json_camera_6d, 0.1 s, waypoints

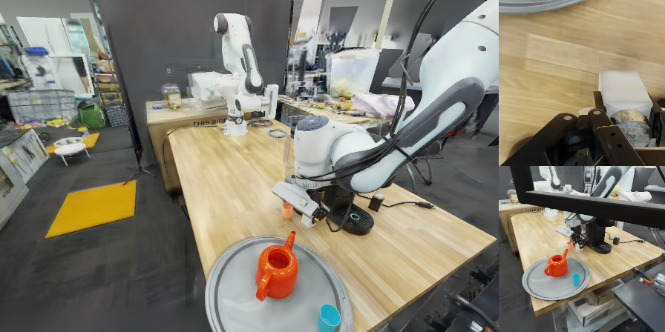R 200 167 661, 17 78 60, -62 -39 68, 35. Camera 531, 1 -87 -50
{"arm": {"position": [0.200, 0.167, 0.661], "rotation": [-0.768, 0.488, -0.415, -0.618, -0.395, 0.680], "gripper": 0.035}}

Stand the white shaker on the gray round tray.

{"arm": {"position": [0.204, 0.162, 0.654], "rotation": [-0.765, 0.478, -0.430, -0.624, -0.387, 0.679], "gripper": 0.000}}
